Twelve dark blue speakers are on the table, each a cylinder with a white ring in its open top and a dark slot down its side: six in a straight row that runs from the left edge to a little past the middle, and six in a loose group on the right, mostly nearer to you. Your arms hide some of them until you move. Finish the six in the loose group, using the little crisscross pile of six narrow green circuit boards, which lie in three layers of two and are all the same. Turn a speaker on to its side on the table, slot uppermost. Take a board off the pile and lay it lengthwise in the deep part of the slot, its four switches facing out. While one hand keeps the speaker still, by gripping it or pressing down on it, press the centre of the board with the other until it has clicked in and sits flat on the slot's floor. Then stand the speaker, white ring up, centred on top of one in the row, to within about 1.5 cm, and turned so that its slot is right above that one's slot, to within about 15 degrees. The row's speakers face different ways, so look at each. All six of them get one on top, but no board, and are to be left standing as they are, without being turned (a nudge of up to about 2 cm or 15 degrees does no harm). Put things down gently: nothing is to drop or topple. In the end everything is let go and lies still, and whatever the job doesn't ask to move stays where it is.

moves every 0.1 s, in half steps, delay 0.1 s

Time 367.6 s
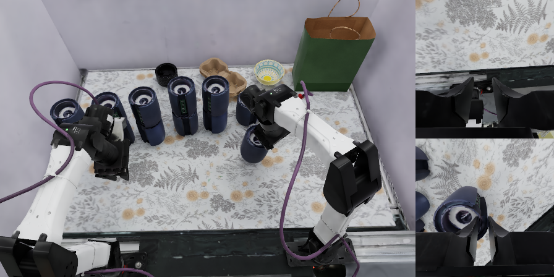C557 R541708374530593523554504416016 L433699345507596527600493501034

R529510506500518496490
R529508506501516494490
R529502506501514494490
R528496507504512493490
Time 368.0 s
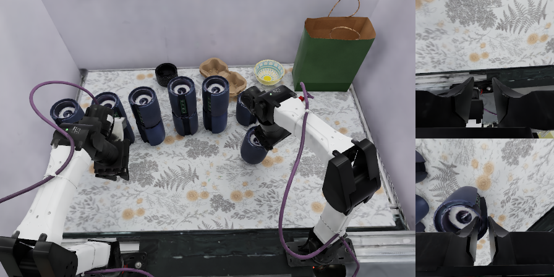C557 R541710374530593521551503414016 L433699345507596527600493501034

R528494507504510493490
R528494507504510493490
R529494506502510492490
R527494505502510492490
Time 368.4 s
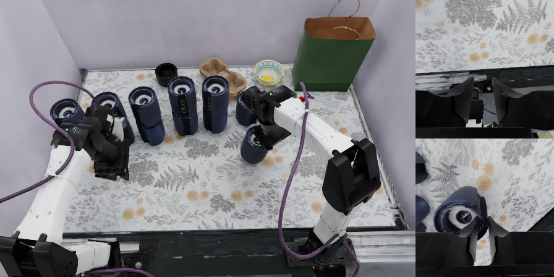C557 R542710374529593521549504413016 L433699345507596527600493501034

R522494502502506492490
R517494498502502492490
R511494497500500493490
R508496498
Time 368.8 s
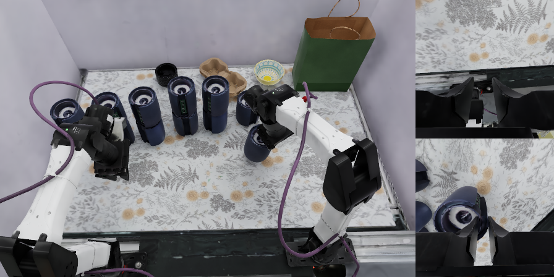C557 R544710375532592521547504412016 L433699345507596527600493501034

R504496498
R500496500
R499496502
R498496503
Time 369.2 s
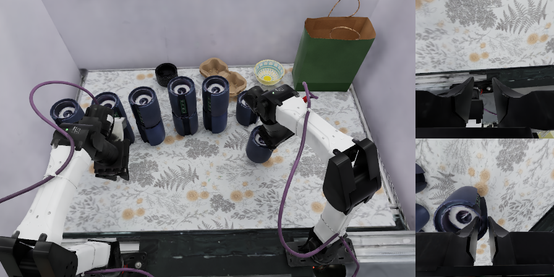C557 R545710374534592520547502412016 L433699345507596527600493501034

R496496502
R496496502
R498496503
R498496503
R498496503
R496496502
R498502503499502497490
R498506503496502495490
R499514502493504489490
R499522502489506484490
R499524497489506484490
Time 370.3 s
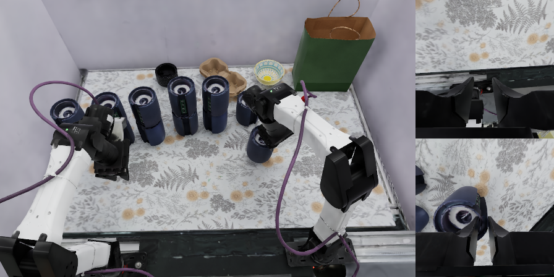C557 R545711375536591518546499411016 L433699345507596527600493501034

R500520493491504488490
R503516490495504492490
R506512490496502495490
R506516490
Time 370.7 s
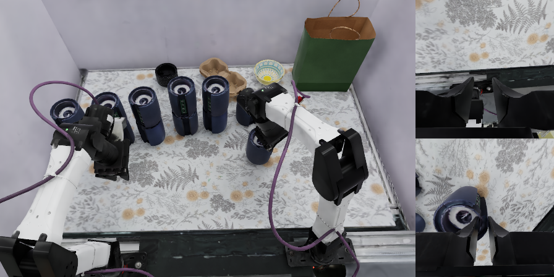C557 R544714376540590515544495410016 L433699345507596527600493501034

R506520490
R506520490496500495490
R507520488496500495490
R508520486494500494490
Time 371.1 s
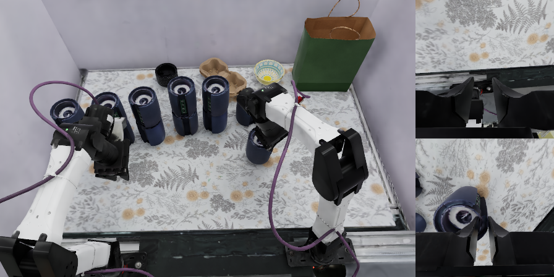C557 R544714376540590515544496410016 L433699345507596527600493501034

R509520484494500494490
R510520483492500493520
R510520483492500493520
R510518483492500493518
